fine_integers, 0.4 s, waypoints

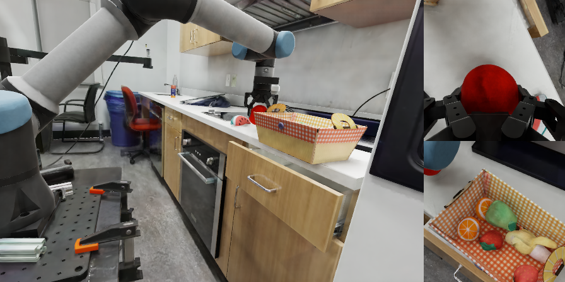R 746 277 66, 0 0 -100, -90 44 0, 66. Camera 217 -464 175, 38 89 -26, 92 -38 7
74579,27707,6581,-16617,26602,12,6581

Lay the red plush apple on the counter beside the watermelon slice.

74511,27732,5925,-16629,26627,34,2557
